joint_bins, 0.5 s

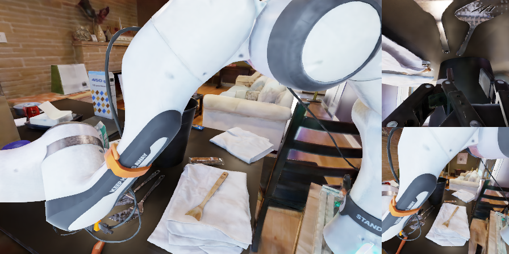R joints 43 52 -7 -81 -42 99 137, 593 225 92, 14 -80 -59, 98 18 0, 40. Camera 166 502 487, 53 -75 -40, -80 -59 4

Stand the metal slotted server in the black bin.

128 132 128 134 128 125 126 114
